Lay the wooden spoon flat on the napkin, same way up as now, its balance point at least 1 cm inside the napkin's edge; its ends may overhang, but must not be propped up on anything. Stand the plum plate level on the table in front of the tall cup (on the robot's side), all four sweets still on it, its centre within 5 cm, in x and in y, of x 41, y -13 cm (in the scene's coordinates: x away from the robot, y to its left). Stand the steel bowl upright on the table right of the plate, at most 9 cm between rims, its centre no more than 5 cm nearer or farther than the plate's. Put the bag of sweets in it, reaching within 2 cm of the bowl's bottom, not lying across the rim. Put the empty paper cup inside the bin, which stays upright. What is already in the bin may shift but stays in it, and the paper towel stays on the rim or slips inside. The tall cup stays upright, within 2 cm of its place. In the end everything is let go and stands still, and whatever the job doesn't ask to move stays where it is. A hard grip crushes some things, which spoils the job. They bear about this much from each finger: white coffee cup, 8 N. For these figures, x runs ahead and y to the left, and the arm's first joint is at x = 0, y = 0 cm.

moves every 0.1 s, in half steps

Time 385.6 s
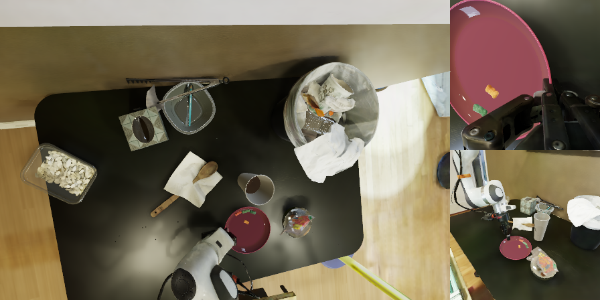C603 R546704163547588496412547500004e506546110

R500524536507506499497
R503508530505504498497
R503502530507504499497
R501502530507504499497
R501502530507504499497
R501502530507504499497
R501502530507504499497
R501502530507504499497
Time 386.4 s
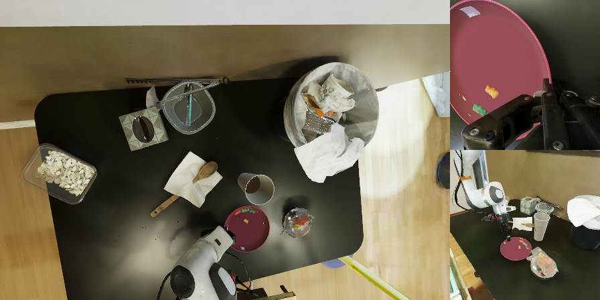C603 R546706163547588496412547500004e504548111

R502502528507504499497
R505504522
R505504513
R504504506
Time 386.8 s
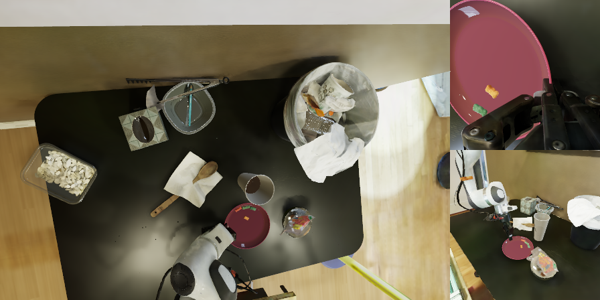C603 R546706167548588498412548503004e504549112

hold
hold
hold
hold
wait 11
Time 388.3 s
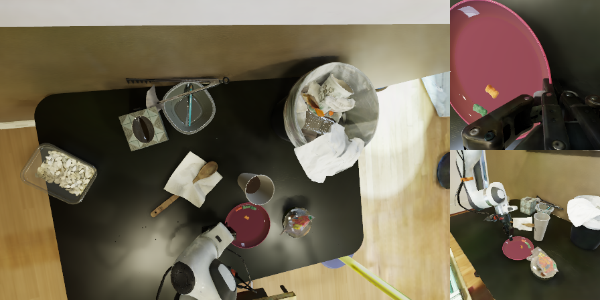C603 R546706167548588498412548503004e504550112

R496498498498500499515
R496498498498500499515
R499498497498500499513
R499500497
